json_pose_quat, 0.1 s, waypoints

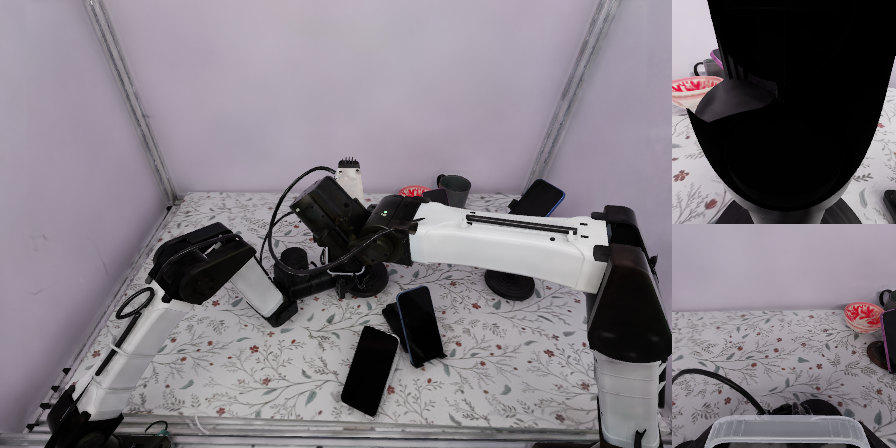R 334 3 263, 91 4 -41, 3 -100 -3, 76. L 396 -43 63, 41 -91 1, -91 -41 1, 16. Camera -174 4 668, 76 3 -64, 2 -100 -2
{"right": {"position": [0.334, 0.003, 0.263], "rotation": [0.020, -0.839, -0.002, -0.544], "gripper": 0.076}, "left": {"position": [0.396, -0.043, 0.063], "rotation": [0.389, 0.594, -0.379, 0.593], "gripper": 0.016}}

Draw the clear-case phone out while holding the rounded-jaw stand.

{"right": {"position": [0.348, -0.037, 0.259], "rotation": [-0.064, -0.819, 0.011, -0.570], "gripper": 0.060}, "left": {"position": [0.391, -0.038, 0.033], "rotation": [0.384, 0.620, -0.381, 0.569], "gripper": 0.000}}
